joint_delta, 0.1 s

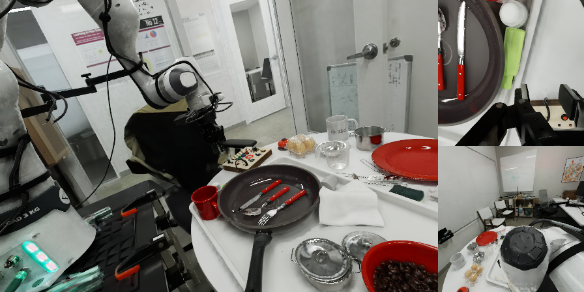R joints 44 32 -14 -127 -3 154 21, 475 236 158, 2 -16 -99, -24 96 -16, 40. Camera 241 -483 450, 30 89 -34, 87 -40 -28

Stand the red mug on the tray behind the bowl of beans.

R543457472415475547548500
